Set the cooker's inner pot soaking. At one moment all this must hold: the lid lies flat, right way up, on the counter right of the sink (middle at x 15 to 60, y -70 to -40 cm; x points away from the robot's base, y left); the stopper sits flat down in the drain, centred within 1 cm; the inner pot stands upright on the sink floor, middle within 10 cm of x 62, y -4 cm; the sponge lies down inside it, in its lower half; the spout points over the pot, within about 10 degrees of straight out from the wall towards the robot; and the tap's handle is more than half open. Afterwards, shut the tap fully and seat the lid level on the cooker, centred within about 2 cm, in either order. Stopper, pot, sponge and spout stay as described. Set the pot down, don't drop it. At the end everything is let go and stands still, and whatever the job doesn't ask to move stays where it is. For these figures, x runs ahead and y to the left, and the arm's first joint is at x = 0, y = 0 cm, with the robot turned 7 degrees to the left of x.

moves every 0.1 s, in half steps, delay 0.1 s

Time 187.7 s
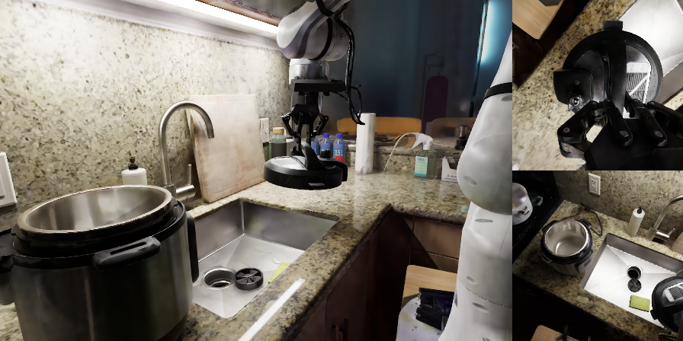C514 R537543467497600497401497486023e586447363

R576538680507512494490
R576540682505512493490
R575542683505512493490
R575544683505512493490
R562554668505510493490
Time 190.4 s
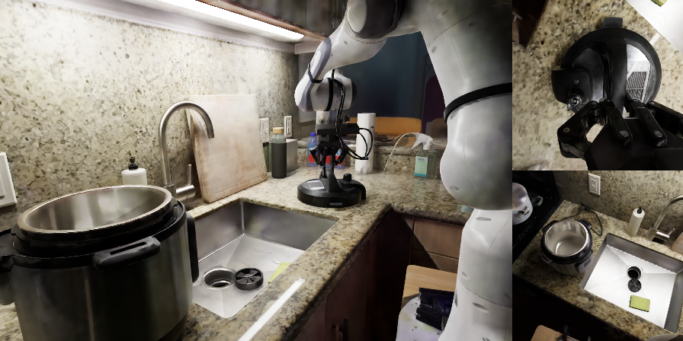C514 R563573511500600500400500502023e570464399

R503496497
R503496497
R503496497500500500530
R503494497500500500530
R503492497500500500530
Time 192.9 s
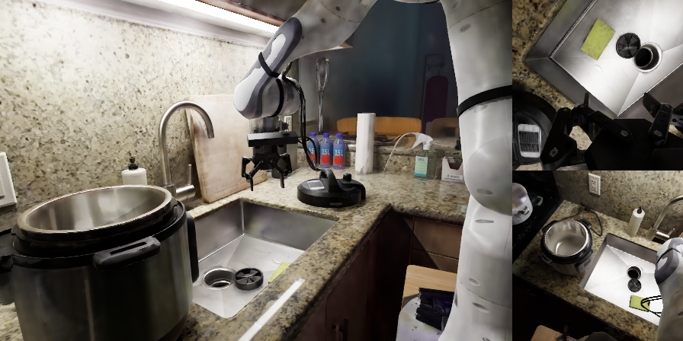C514 R505576468502600497401502486087e562456381

R418634416501498496500
R448656440
R467672456
R491680473
R504680484500506500500
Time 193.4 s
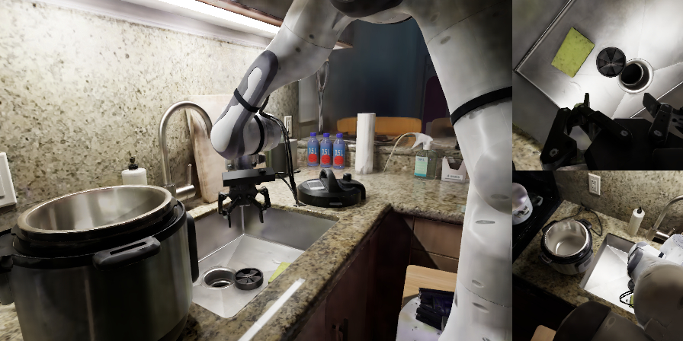C514 R490599455504600497402504481087e551463384

R509652488500508500500
R507624492499508502500
R502576494499506502500
R499540497499506502500
R497518497499506504500
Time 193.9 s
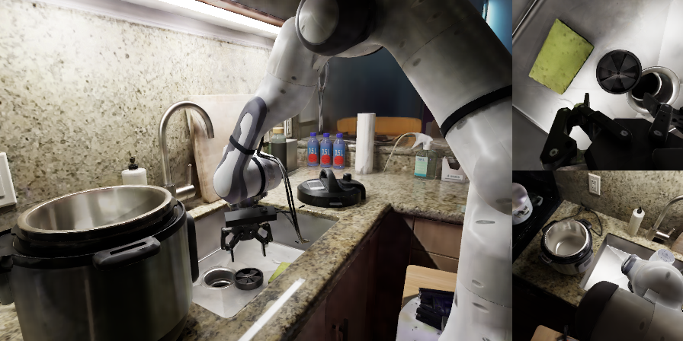C514 R491622454506600498402505482087e542474392

R497510497500506504500
R500510494499506504500
R503512491
R505512491
R507510492
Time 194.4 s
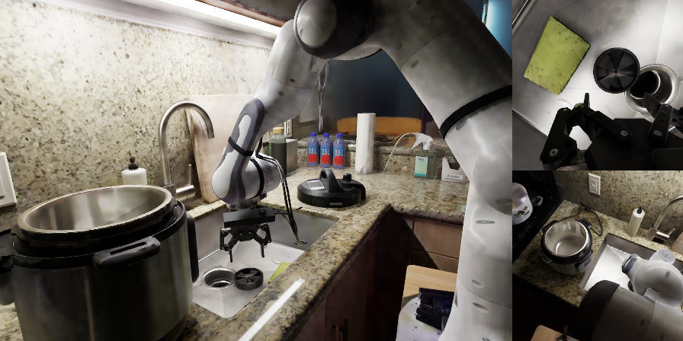C514 R490623454504600497401504484087e541475392

R507508494
R506502496
R503498497
hold
R501496498
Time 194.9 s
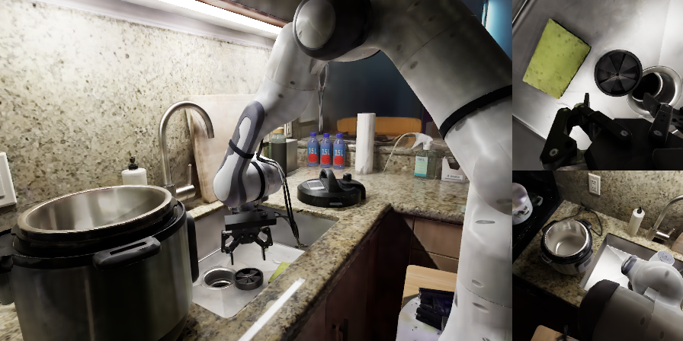C514 R491624453504600497401503484087e541475392

R501496498
R501496498
R501496498
R501496498
R501496498
R501496498
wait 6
R493518508
R484536513
R484552513
R486566516
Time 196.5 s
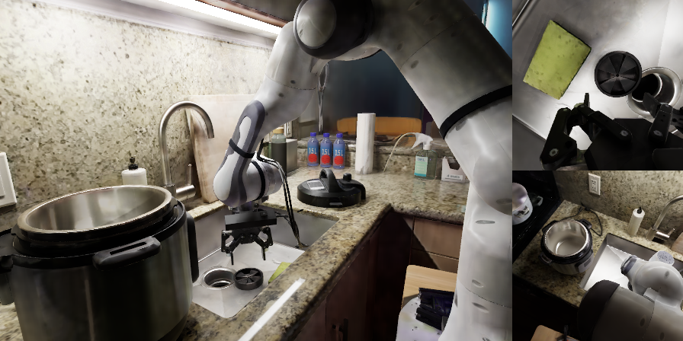C514 R491625453504600497401503484087e540476393

R487564512
R488556510
R493534491
R497514473
R500506460
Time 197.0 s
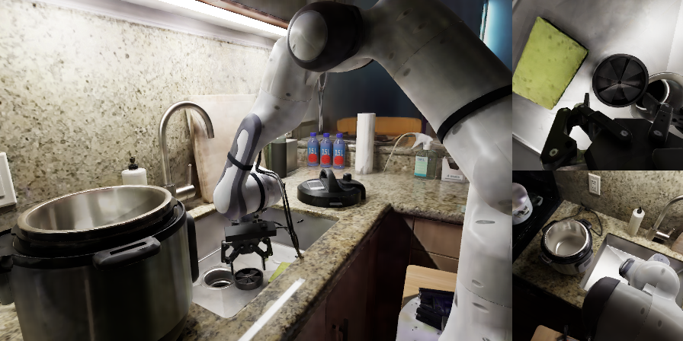C514 R490632451504600497401503484087e538480394

R505502451
R506498462
R505496476
R502494490
R501496498
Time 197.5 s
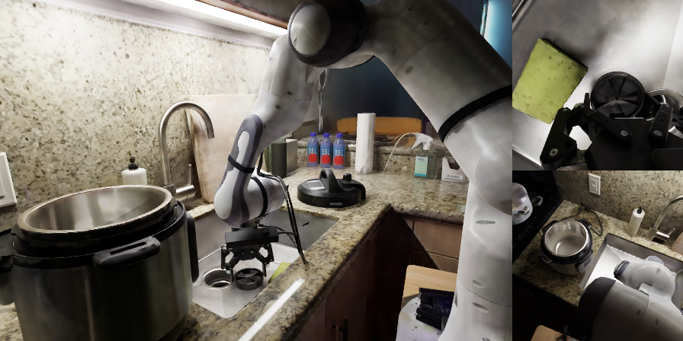C514 R491633445504600496402503483087e538478392

hold
hold
hold
hold
hold
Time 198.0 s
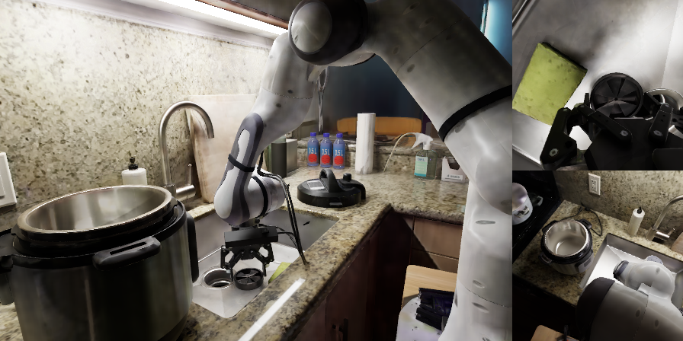C514 R491632444503600497401503485087e538478392

hold
hold
hold
hold
hold
R500502500501498498460
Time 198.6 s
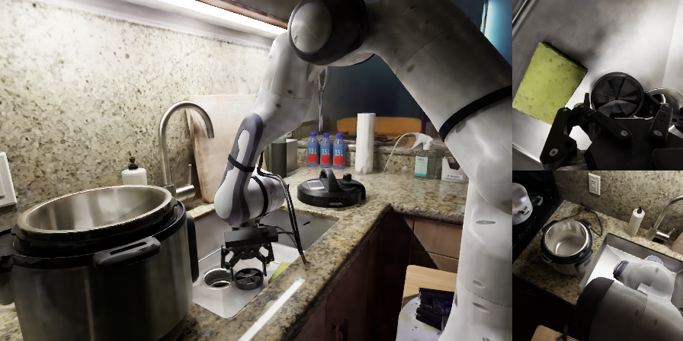C514 R491632445504600497401503485087e538478392

R500502500501498498460
R500502500501498498460
R500502500500500500460
R500502500500500500460
hold
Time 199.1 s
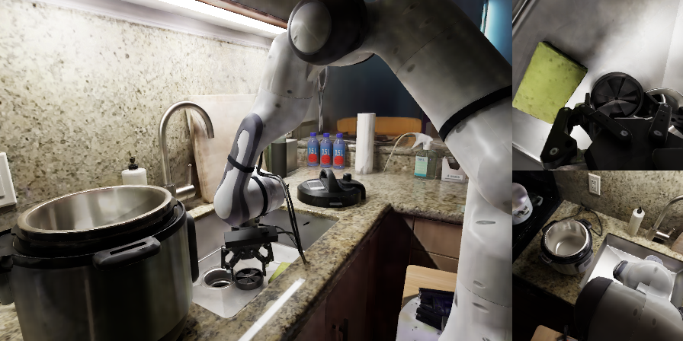C514 R491632445504600497401503484085e538477391

R500480500
R500458500
R488436504500502500490
R479418505500504500490
R456424509500516500490
R437438515500528500490
R414464524500536500490
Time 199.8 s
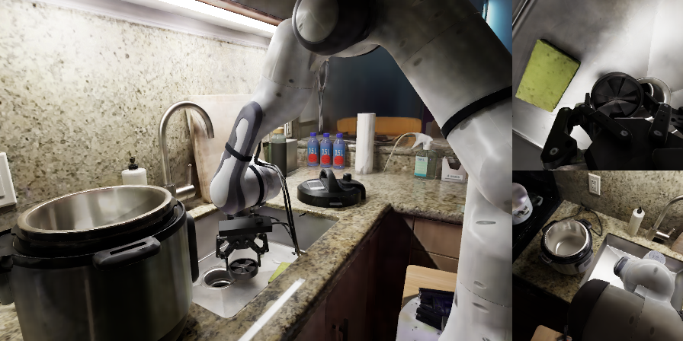C514 R485622447501600500400501491085e538475389

R402486530499540502490
R410518529499534502490
R426546526497528501490
R452570521496518499490
R471580515494512498490
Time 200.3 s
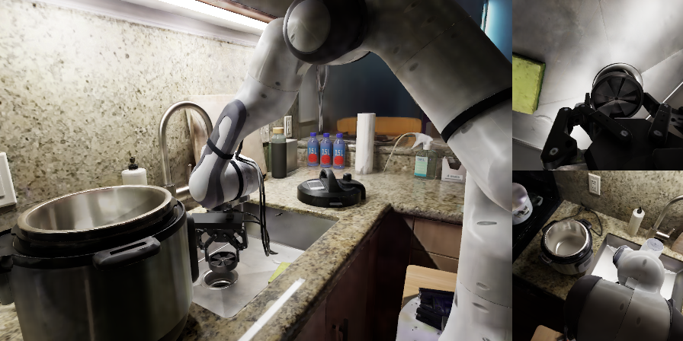C514 R472622450499600502400499509085e534478388

R481558512496506499490
R483534511
R483512511
R484500509
R487496506
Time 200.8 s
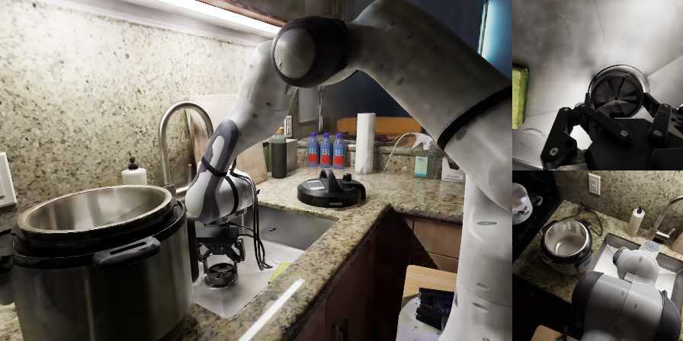C514 R470631451501600501401501511085e530486390

R490498505
R492500504
R495502502
hold
hold
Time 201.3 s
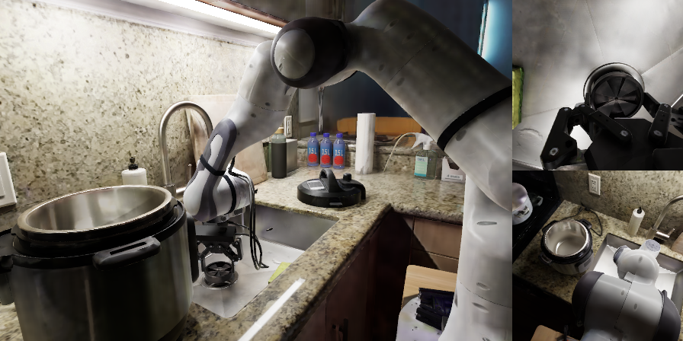C514 R468630452499600501401499513085e530486390

R503502497
R503500497
R503498497
hold
hold
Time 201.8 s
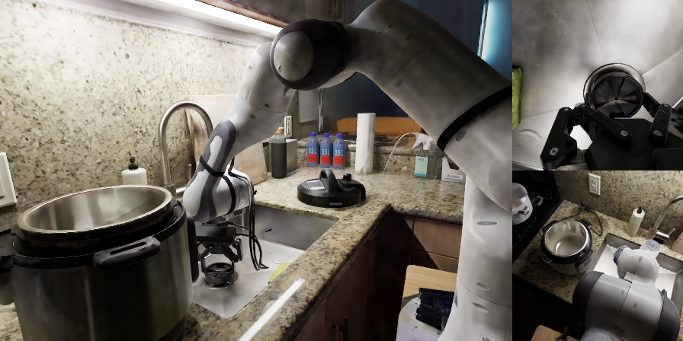C514 R468631452500600500401500513085e529487390

hold
R500512506
R498526512
R500532511
R502536507
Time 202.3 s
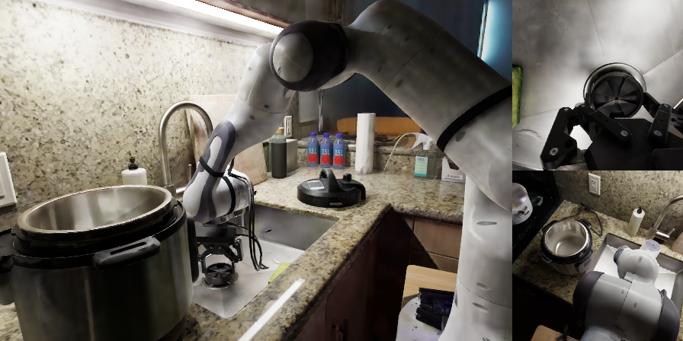C514 R469633452500600500401500512085e529488391

R500526504
R498516506
R493508506
R493504506
R495502507
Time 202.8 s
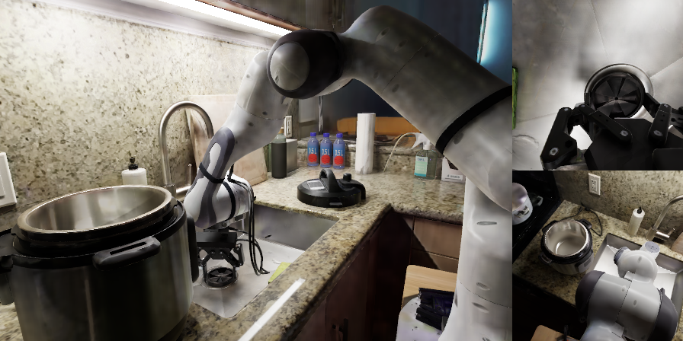C514 R469635452501600499401501512085e528490392

R496504505
R497504503
R496504500
R496504499
R496502499
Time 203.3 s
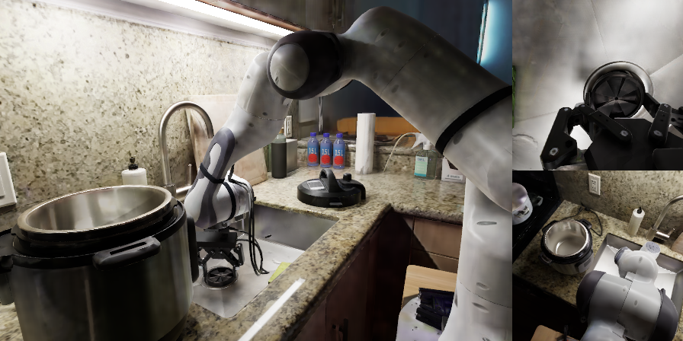C514 R469636453500600500401500513085e528490392

hold
hold
hold
hold
R501498498498500499514
